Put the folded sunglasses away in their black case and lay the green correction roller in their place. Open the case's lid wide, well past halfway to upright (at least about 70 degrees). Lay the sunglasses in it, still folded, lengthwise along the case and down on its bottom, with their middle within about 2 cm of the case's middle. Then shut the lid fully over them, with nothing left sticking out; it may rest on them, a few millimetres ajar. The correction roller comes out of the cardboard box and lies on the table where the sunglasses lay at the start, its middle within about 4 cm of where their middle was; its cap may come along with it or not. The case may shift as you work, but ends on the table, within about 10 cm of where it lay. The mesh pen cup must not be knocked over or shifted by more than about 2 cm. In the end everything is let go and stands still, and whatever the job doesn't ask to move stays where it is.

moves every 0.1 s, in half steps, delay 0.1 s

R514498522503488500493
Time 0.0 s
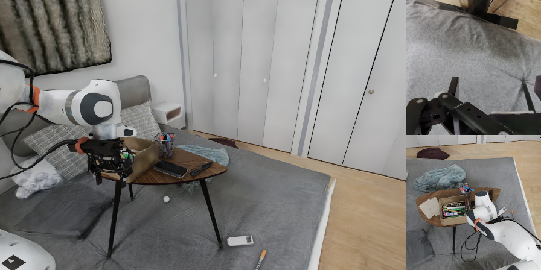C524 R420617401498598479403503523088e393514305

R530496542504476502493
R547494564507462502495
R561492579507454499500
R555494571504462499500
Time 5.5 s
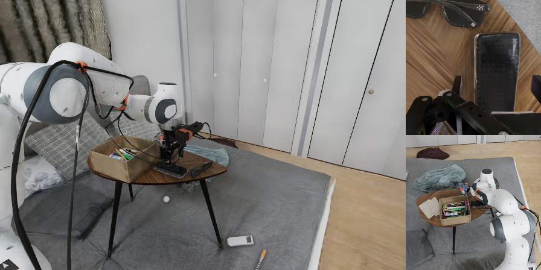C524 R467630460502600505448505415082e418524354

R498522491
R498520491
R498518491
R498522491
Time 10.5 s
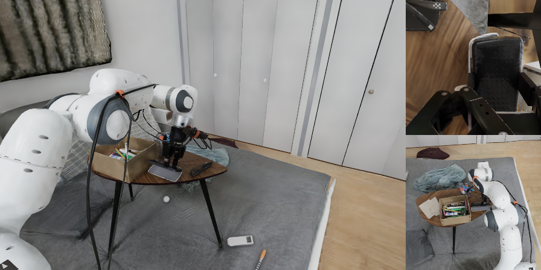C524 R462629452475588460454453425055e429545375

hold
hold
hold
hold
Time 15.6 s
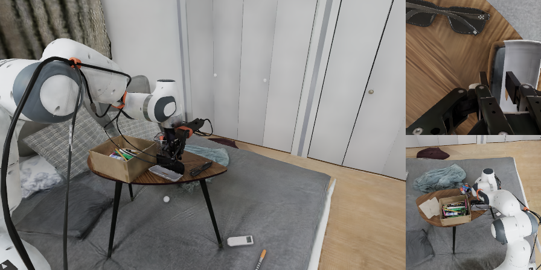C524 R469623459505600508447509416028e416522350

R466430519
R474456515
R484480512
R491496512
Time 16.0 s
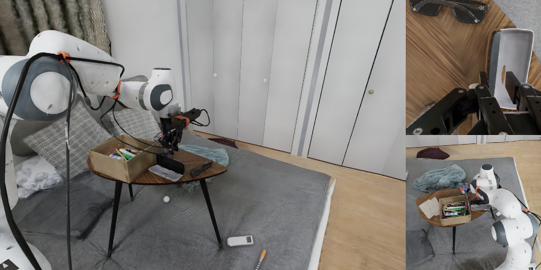C524 R466614460505600508448510415028e415521348

R494500512
R493500513
R494500512
R497500512
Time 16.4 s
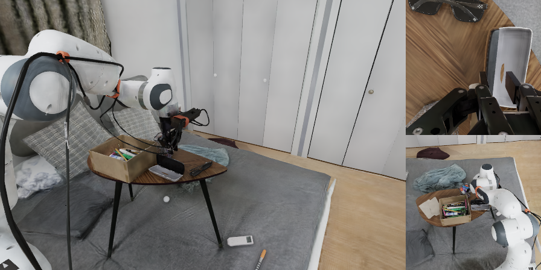C524 R465614460504600508448509415028e415521348

R499502511
R501502507
R501502504
hold
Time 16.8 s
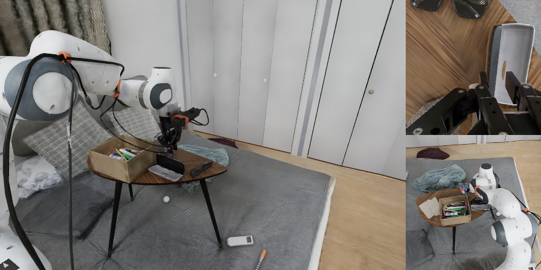C524 R465614461504600508448509415028e415521349

hold
hold
hold
R509482498500500500510
R516464498500500500510
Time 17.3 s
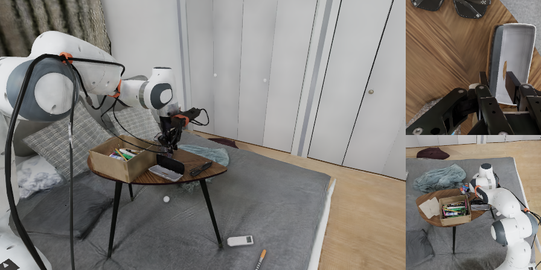C524 R465614461504600508448509415029e415521349

R527460499499486498509
R537466499497472500500
R546482500497458500500
R552496502497450500500
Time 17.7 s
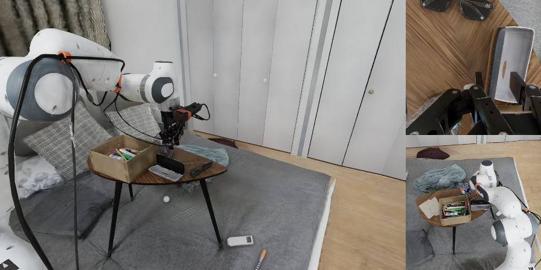C524 R468608461504600507456508410038e416522350

R552508505497444500500
R549514508496442501500
R546516510496442501500
R543516513497442502500
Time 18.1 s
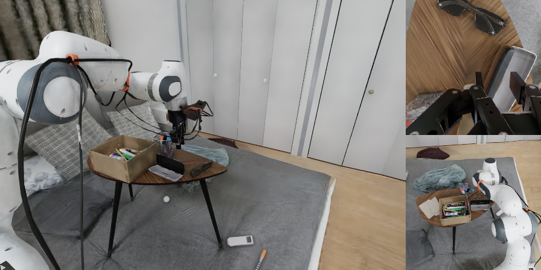C524 R475609461503600506482506402038e419524352

R543516513498442501500
R543516513498442501500
R541518511497440500500
R541518511497440500500
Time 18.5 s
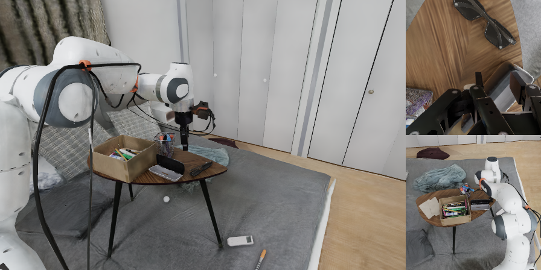C524 R480611463501600504509504401038e423527356

R543520510497440500500
R545520508497442500500
R549520508496442498500
R551520506496440498500
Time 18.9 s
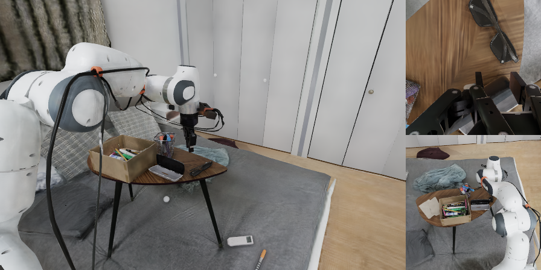C524 R485614464499600504536504407038e426530358

R539514505495456496500
R538514503496460495500
R535512503496462495500
R536512500496462495500
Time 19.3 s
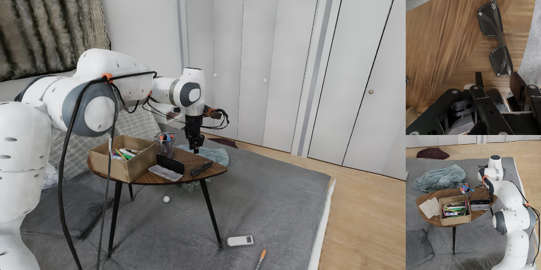C524 R489617465498600502554503416038e430533361

R532508498496470495500
R532508498496472495500e534518499
R532508498496472495500e538518496
R532510498498470497500
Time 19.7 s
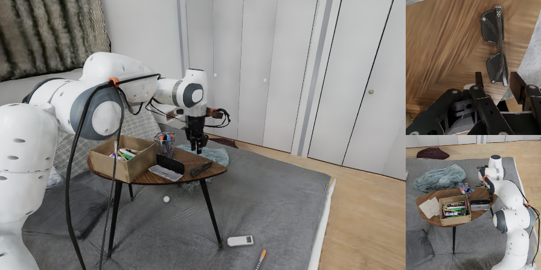C524 R491618466498600501565502424038e432535362

R534510499498470497500
R529510498498476497500
R522506498498482497500
R517504499496488495500e520510497
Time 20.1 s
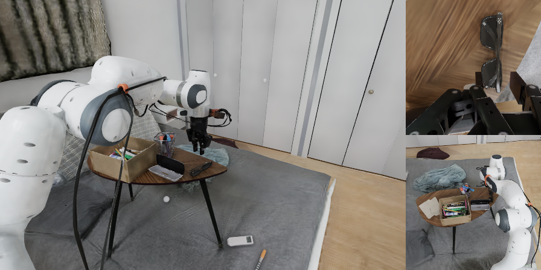C524 R493619466498600501572502431038e436537361

R516500498496490495500
R515500496499494496500
R515502496499496496500
R512502496
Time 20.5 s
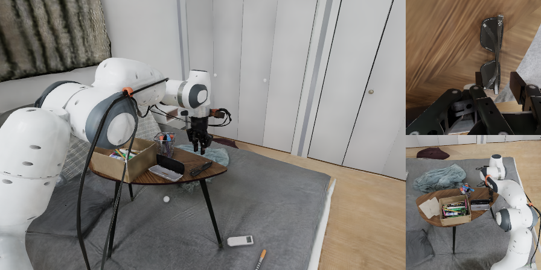C524 R494619466499600500574501433038e437537361

R506502498
hold
hold
hold
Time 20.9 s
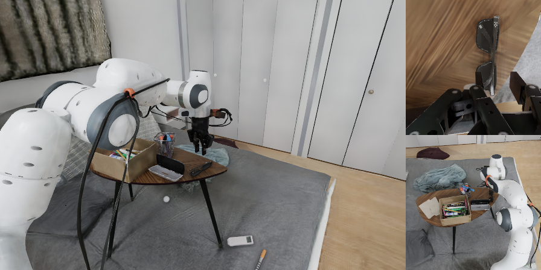C524 R495619465500600499574500433038e438538361

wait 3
R504520499
R506540498
R509568495
R509590493e531518494
R507574492e531516491
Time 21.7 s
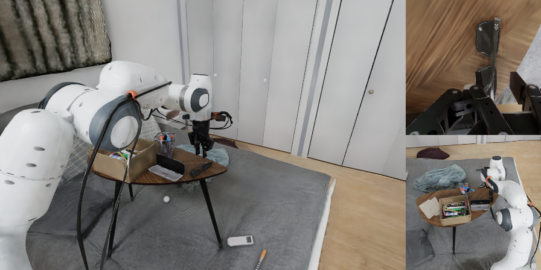C524 R496626465500600499575500434038e440539361

R502566496
R499560498
R494546499
R492538499e520510490
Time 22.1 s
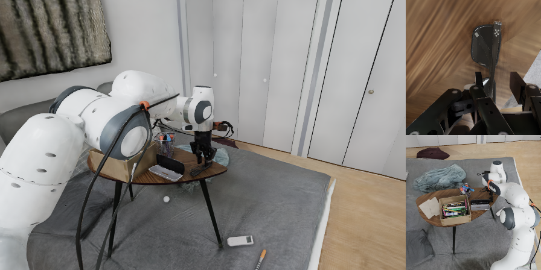C524 R498636465499600499576500435038e444542361

R493522498e519506488
R494512499502506499500
R498506497502506499462
R496504498502506499462
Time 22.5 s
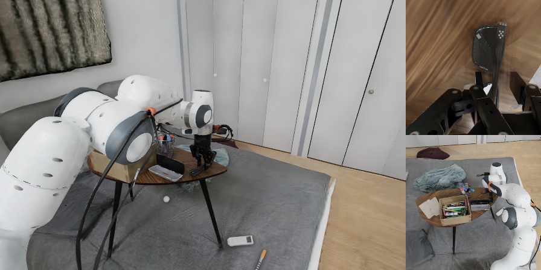C524 R498638464499600499576500435036e446543360

R493504498502506499464
R492504499500506500474
R493490498499508498484e512500486
R496472495499510498494e512496483
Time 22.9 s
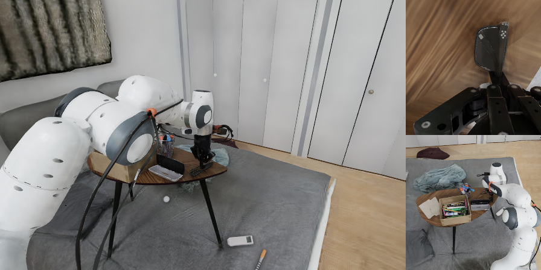C524 R497638465500600500575500434006e447543359

R498450494500524500494
R500432490498538501494
R500420487497548502494
R496408488496552501494
